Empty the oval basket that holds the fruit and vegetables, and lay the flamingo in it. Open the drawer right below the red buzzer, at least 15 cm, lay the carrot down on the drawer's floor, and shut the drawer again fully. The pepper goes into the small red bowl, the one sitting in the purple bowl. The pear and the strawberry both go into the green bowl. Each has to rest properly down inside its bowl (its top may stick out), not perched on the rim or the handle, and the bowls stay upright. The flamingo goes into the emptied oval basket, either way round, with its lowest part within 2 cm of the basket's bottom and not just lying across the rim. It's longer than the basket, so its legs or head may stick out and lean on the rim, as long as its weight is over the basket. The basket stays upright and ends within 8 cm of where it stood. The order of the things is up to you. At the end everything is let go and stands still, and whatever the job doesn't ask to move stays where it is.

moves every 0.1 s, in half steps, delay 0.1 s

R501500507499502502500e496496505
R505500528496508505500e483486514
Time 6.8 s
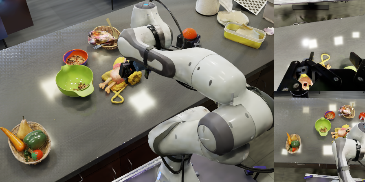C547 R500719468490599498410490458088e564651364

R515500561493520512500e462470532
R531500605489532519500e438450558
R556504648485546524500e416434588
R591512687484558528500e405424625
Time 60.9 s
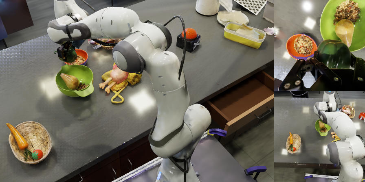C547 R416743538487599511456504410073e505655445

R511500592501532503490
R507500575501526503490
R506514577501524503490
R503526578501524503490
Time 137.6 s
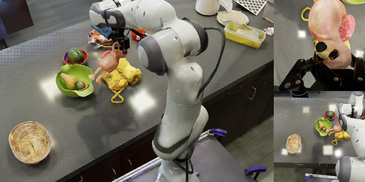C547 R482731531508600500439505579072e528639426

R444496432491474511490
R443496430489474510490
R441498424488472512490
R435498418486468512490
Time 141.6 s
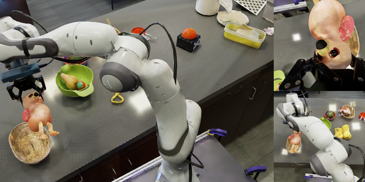C547 R395732447518593467407505463072e491655425

R437526455486480507490
R445542461489486506490
R451554468491492507490
R451568468491496505490
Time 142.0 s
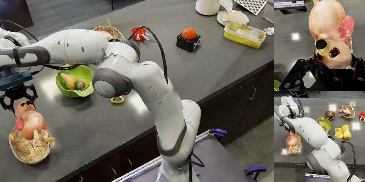C547 R388738441521591466411504455072e484661426

R456554475492498508490
R460564481494500508490
R466572488493500510490
R472578490493500510490
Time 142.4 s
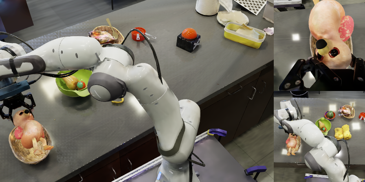C547 R385748437523591465412504453072e480666426

R478568490494500508490
R482564490494500508490
R484554491494500508490
R487546490496500509490
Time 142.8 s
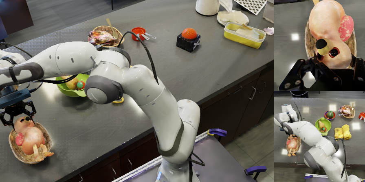C547 R383759437523591465412504453072e478669427

R489540491496500509490
R491534492496500509490
R491526492496500509490
R492522494494500508490
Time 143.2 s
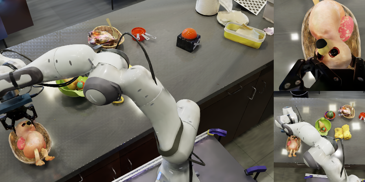C547 R383766437523591465412504453072e476671427

R492520494494500508490
R492520494494500508490
R490522493495502511490
R490518493495502511490
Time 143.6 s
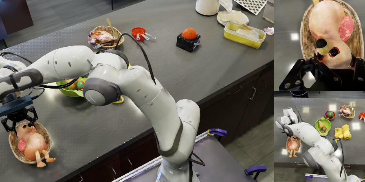C547 R383768437523591465412504453072e476672427

R490510493496502509490
R492506494494500508490
R490504493494500508490
R490502493494500508490
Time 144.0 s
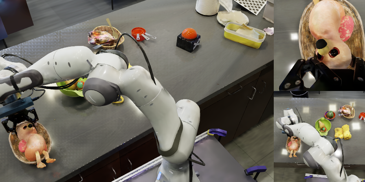C547 R383770437523591465412504454072e476672427

R490502493494500508490
R493502495497502507490
R496502498498502506490
hold
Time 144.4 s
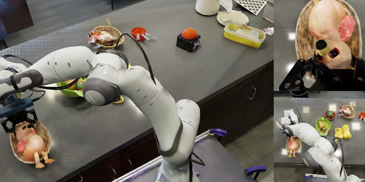C547 R381771436520591464411501453072e476672427

R503496499
R504492500
R504492500
R504492500
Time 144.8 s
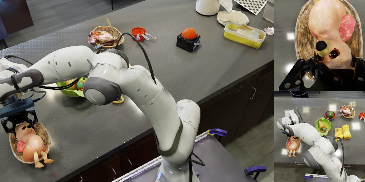C547 R381771436519591463411499454072e476672428

R504494500
hold
hold
hold
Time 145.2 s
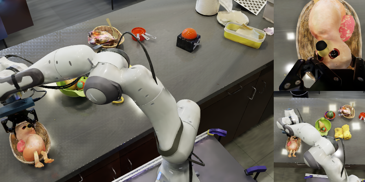C547 R381770436519591463411499454072e477671427

hold
hold
R500500500500500500516
R500500500500500500516
R500500500500500500516
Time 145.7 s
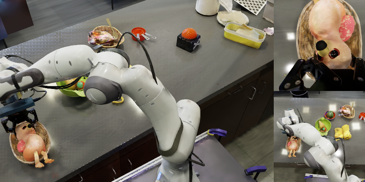C547 R382770436519591463411499454074e477671427

R500500500500500500510
hold
hold
hold
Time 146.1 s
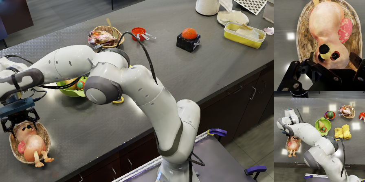C547 R382770436519591463411499454088e477670427

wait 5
R500480500
R500462500
R500420500507500503500
R502384501515500506500
R504358502528500512500
R511348500538500514500
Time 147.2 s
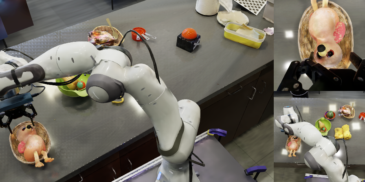C547 R380760437514593465411496454088e480666426

R516350498546500515500
R514356497550502520500
R514406502538504514500
R514454504525504507500
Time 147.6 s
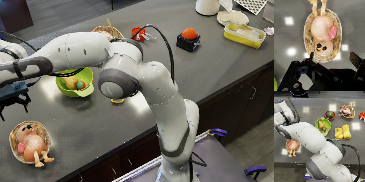C547 R379736436506598483412497452088e490655419

R510494511513504501500
R504516517509504499500
R497520516507504499500
R494514513507504499500
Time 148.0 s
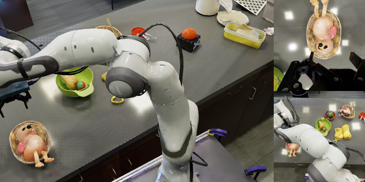C547 R382731436503599489412497452088e495650416

R492508508506504501500
R492502503
R494502499
R496500500
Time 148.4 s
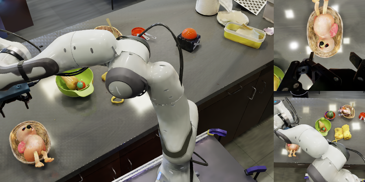C547 R381733437503600491411499454088e495650416

hold
hold
hold
hold
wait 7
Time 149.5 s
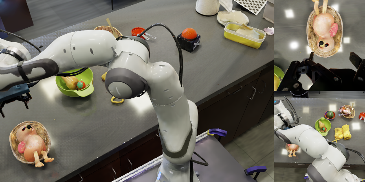C547 R381733437503600492411499454088e494650416

hold
hold
hold
hold
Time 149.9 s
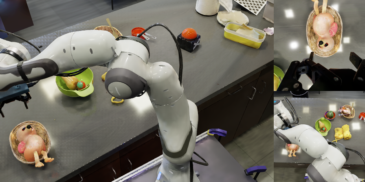C547 R381733437503600492411499454088e494651416

hold
hold
hold
hold
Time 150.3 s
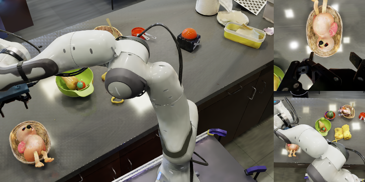C547 R381733437503600492411499454088e494651416

done
